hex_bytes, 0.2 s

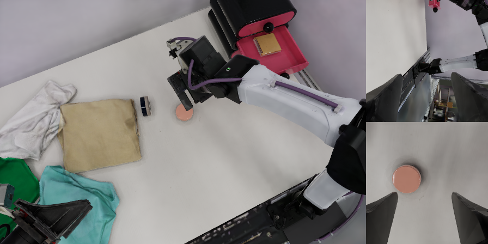R 33 651 310, -32 85 41, 80 1 60, 75. L -208 537 -1, 56 25 79, 27 -96 11, 63. Camera 751, 0 95 32, 100 0 0

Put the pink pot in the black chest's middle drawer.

7916CA8C582D7A97A61C28008008008008008003F6
